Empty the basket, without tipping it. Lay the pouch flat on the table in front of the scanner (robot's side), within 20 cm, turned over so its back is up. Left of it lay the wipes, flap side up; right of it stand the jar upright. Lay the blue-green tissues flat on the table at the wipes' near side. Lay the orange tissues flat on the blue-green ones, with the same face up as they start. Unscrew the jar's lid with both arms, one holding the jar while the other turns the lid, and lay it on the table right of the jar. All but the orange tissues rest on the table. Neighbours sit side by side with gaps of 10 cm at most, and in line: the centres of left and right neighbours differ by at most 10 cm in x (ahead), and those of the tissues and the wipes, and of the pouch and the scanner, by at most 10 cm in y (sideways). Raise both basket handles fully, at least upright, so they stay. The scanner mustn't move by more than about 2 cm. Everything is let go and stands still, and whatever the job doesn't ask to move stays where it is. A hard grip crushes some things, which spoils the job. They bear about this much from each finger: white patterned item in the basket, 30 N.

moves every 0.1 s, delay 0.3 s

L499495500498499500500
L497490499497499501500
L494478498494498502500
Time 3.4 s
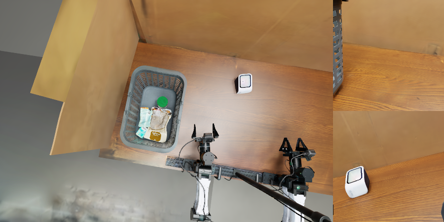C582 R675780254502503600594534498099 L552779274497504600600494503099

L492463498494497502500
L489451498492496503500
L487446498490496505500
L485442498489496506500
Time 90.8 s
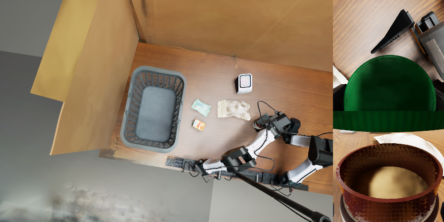C582 R647821277408516535536504593098 L649799279534590529564500423067

R514491500508500498500
R514492500509499497500
R514492499509499497500
R515493500511499496500
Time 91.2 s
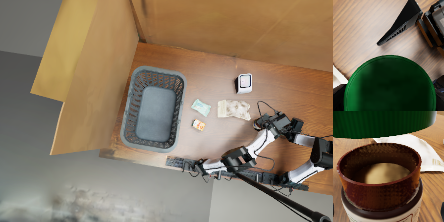C582 R652819277408517536538507592098 L649800279534590528564500423067

R515494499512500496500
R518493499512502496500
R520492497511504496500
R533488495508512495500
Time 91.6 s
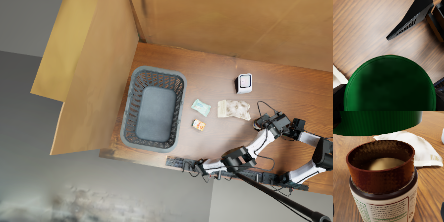C582 R655818275408517536538510592098 L649800278534590528564500423067

R544483494506519494500
R550484488498525497500 L507500500500498500490
R549491485489528502500 L513500499
R550494486486531505500 L528501496501494499490
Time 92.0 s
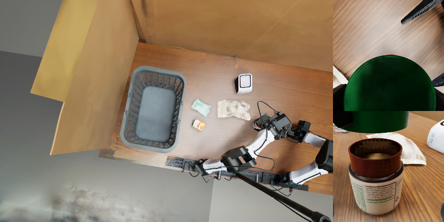C582 R664815275412516546546497589098 L649800278534590528564500423067

R552493488485533507500 L540503496501490499490
R554490490486535509500 L545513494500486501490
R556490491487537511500 L545519494500483501490
R557490492489539512500 L541530499501480501490
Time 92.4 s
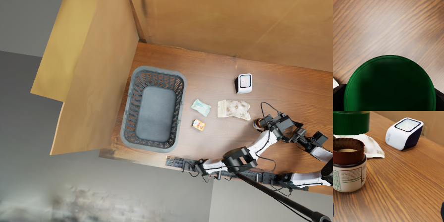C582 R682809272431517571570488571098 L655798276536589529564499424067

R559491492491542514500 L538539502501479501490
R555494493494540514500 L530545504501479502490
R552497493495539514500 L524546504501480503490
R541501494496532513500 L515540505501483503490
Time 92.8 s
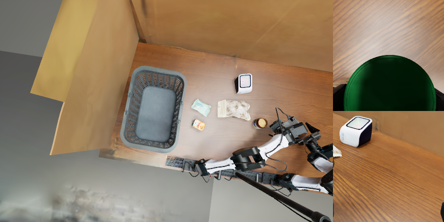C582 R699802271456517588588489546098 L669802272534589531571498430067

R534502495497526511500 L509535507501485502490
R524505495497518508500 L502529508502489502490
R516506495497513506500 L500527508502492502490
R510506495498509503500 L500523507502495502490
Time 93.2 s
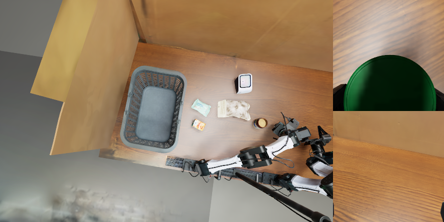C582 R714797270489515598599496512098 L679817270526590535582498443067

R507506496498507502500 L498524505502497503490
R506506496498506502500 L497522505502497503490
R505506496498506502500 L495520504502497504490
R504505497498504501500 L493520503501498505490
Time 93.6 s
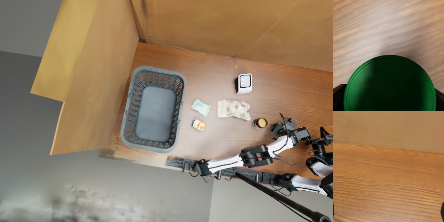C582 R717797270496515599600500504098 L680821271525590537585498448067

R504503498499503500500 L493519502501498505490
R502501499 L494520502501498505490
L494519502501498505490
L495516502501498504490
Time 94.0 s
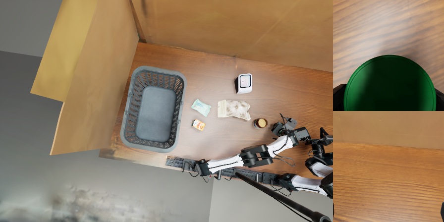C582 R718798269500517599600502500098 L681822271526589538585497448067

L497508502
hold
hold
hold
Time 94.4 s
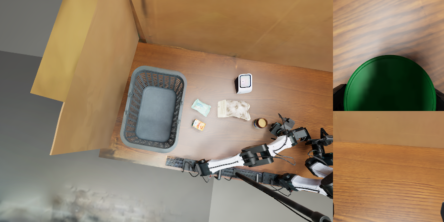C582 R719799269502517599600502498098 L679826271522590538586501449067

hold
hold
L500499500499500500530
L500499500499500500530
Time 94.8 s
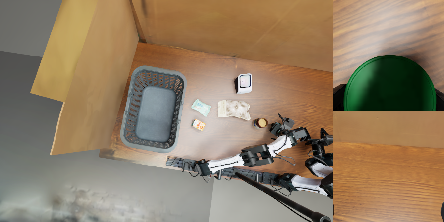C582 R719799269502517599600502498098 L679826272521589539586501450067

L501499500499500500518
hold
L503486500500500498500
L504472499501500496500
